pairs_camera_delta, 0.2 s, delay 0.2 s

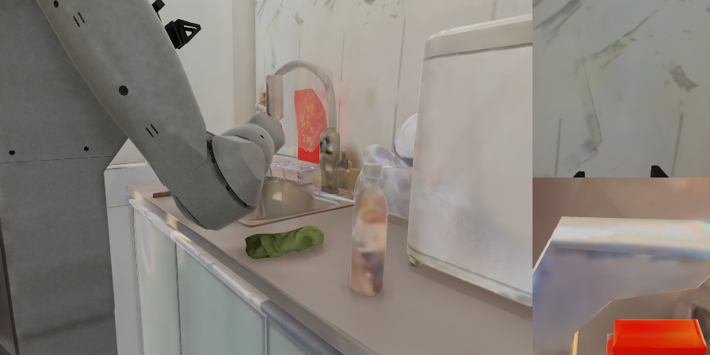R -102 28 1036, -48 64 60, 69 -15 71, 52. L -217 -450 1130, 74 -45 50, 57 5 -82, 30. Camera 1002, 0 -98 -18

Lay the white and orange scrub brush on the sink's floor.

R: position x=-12 y=+28 z=+36 rotation rx=-5.4 ry=-0.5 rz=-6.1 grip=-12 | L: position x=+0 y=+0 z=+0 rotation rx=-0.1 ry=+0.0 rz=+0.0 grip=+1
